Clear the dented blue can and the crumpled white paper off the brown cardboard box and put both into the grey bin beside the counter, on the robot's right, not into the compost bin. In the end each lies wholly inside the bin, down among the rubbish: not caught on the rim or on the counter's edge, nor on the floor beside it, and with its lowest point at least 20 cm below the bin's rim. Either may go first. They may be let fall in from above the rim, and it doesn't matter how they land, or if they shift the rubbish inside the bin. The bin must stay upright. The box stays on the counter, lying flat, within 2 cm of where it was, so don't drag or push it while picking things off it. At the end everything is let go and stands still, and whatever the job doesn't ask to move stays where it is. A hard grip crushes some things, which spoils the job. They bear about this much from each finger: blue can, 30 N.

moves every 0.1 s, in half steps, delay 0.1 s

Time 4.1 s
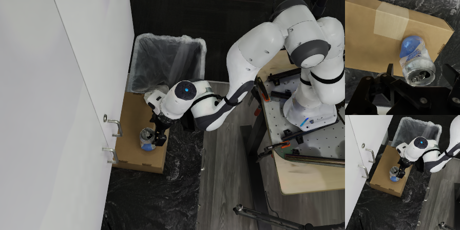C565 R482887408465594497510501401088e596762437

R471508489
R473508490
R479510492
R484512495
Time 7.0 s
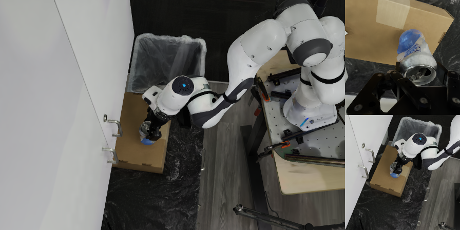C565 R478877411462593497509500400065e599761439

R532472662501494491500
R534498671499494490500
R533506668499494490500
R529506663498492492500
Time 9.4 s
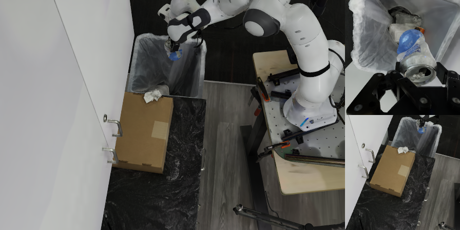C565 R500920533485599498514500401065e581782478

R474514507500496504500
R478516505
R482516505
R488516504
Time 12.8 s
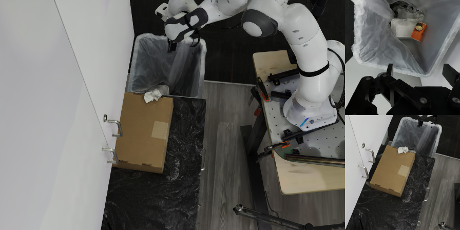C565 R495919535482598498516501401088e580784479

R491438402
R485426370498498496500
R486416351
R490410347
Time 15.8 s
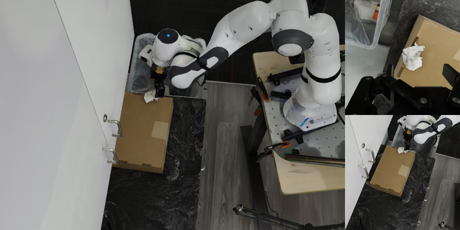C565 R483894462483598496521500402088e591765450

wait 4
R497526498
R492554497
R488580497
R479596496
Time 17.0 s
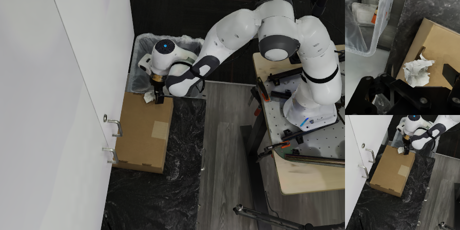C565 R483910463486599497521500402088e582772450

R484504492498500506500
R486496491498500506500
R491496492497500505500
R494498491
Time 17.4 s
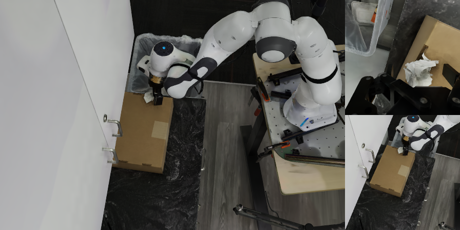C565 R481911463485599497521500402088e580774450

R495500492
R496500495
R501502498499498502460
R502502501499498502460
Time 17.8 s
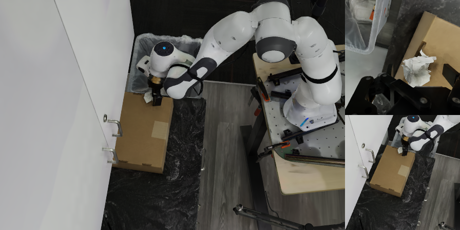C565 R480911461484599496521500402087e580774450

R503502502500500500460
R505502503500500500460
R505502503500500500460
R503500502500500500460
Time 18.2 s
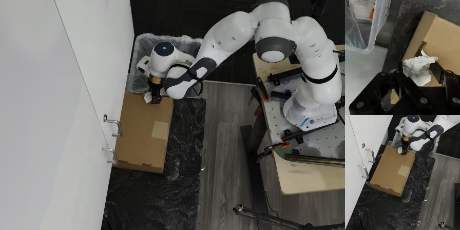C565 R480911461483599496521500402052e580774450

R504500500500500500468
R503498499500500500468
R503498499500500500468
hold
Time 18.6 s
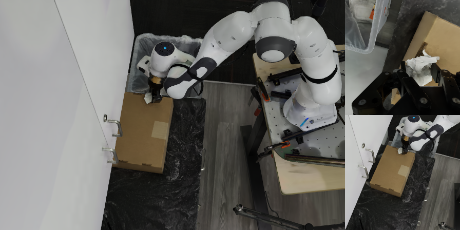C565 R480911462483598496521500402048e580774450

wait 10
R502472501
R501448506
R510426544
R523412583
R536444627
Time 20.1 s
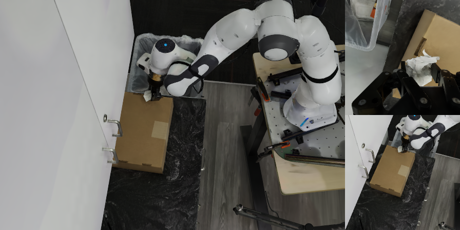C565 R480906463482598496521500402048e582772451

R545480654
R546524659
R542556654
R534576645
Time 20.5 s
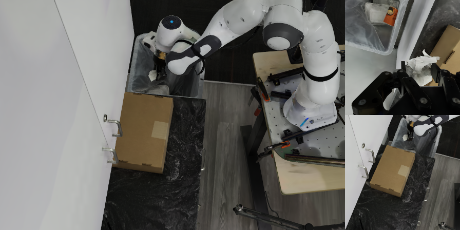C565 R486901486482598497521500402047e587769458

R523588640
R511596640
R500600642
R496602644
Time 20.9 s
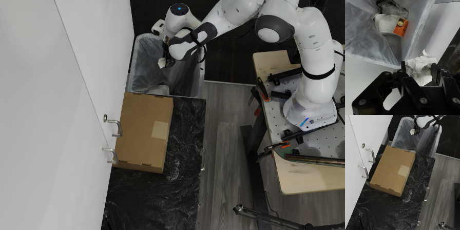C565 R495911507484599496521500402047e585773467

R495602646
R490592631
R486582615
R477560573
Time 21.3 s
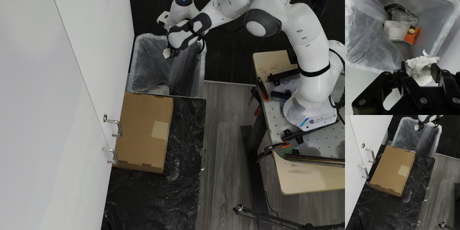C565 R499923527485599496521500402047e581782478

R471540538
R468524513
R469514504
R475512503
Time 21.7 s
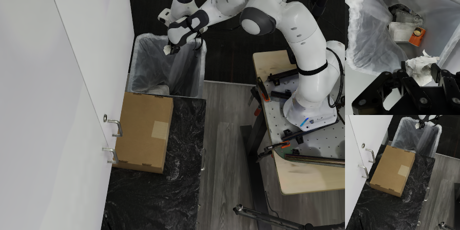C565 R499927534484599496521500402047e579787483

R482512505
R492512505
R498510503
R502504501
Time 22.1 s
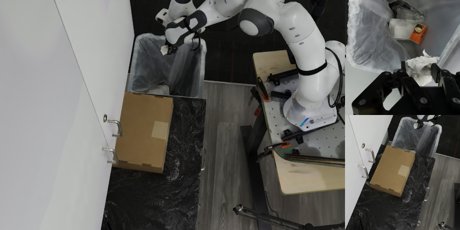C565 R496929534482598496521500402047e578789484

hold
R504496500
R504494500
R506496502
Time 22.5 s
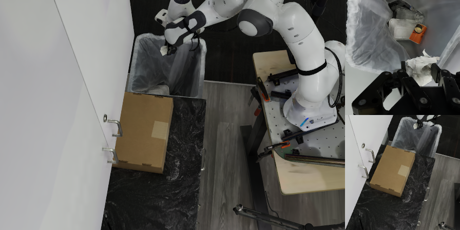C565 R496929534483598496521499402047e577790484

R506496499
R506496499
R504496498
R504496498
R504496498
R504496498
R504496498
R504496498
R504496498
R504496498
R504498498
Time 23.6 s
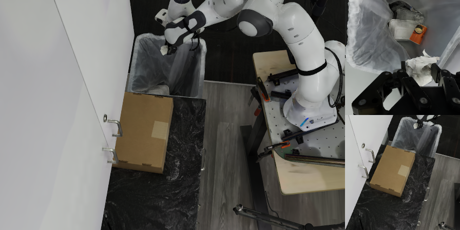C565 R496929535483598496521500402047e577790484

R504498498
hold
hold
hold
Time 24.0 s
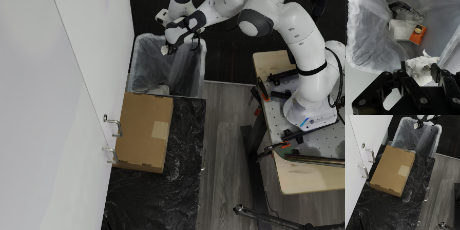C565 R496929534483599496521499402047e578790483

hold
hold
R499500502500500500540
R497498501500500500540
R497494501500500500540
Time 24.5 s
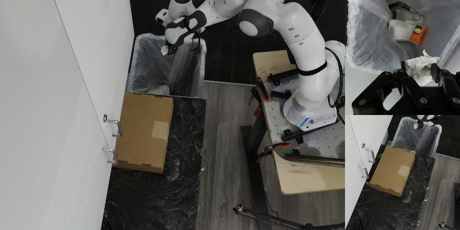C565 R496929534483599496521499402052e578790483

R499492502500500500532
R499482502500500500523
R500474500500500500514
R501454498500500500505
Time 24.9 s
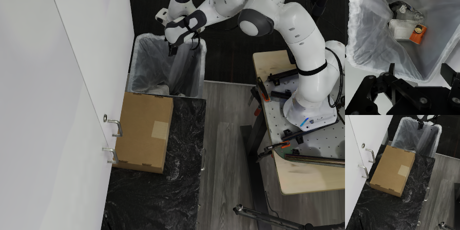C565 R496927535483598496521500402085e578789483

R502436497
R504426498
R505422496
R508446495
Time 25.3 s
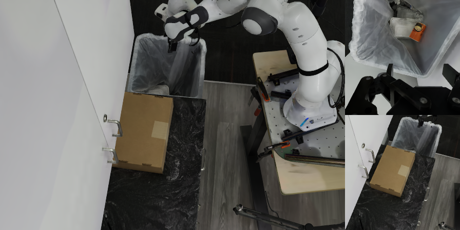C565 R495919535482598496522500402088e580785481

R508470495
R509492496
R508504498
R504508500
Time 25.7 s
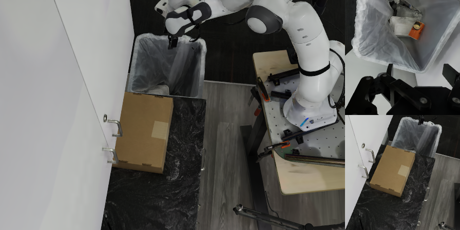C565 R496913534482598495522499403088e583781480

R503506502
R501504503
R498502503
R498502503
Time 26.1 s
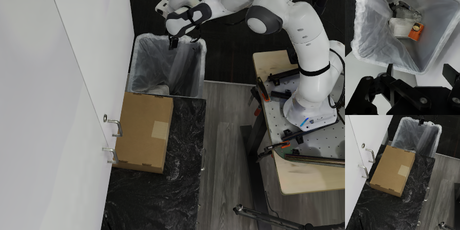C565 R496914534483598495521499402088e583781480

R498502503
R498502503
R498502503
R496502502
R496502502
R496502502
R496502502
R496502502
R496502502
R496502502
R496502502
R496502502
R496502502
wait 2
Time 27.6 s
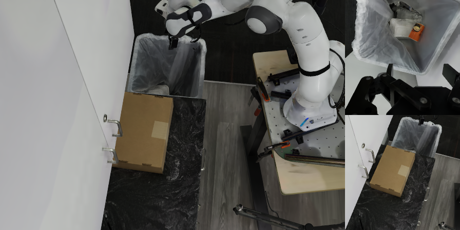C565 R496914534483598496521500402088e583781480

hold
hold
hold
hold
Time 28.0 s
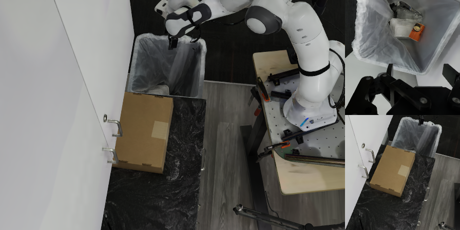C565 R496914535483598496521500402088e582781480

hold
hold
hold
hold
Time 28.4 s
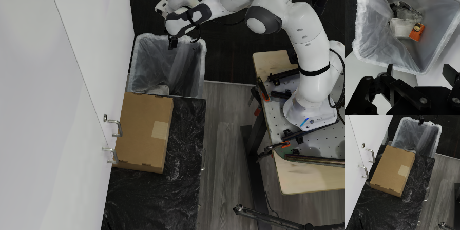C565 R496914535483598496521500402088e582781480

hold
hold
hold
hold
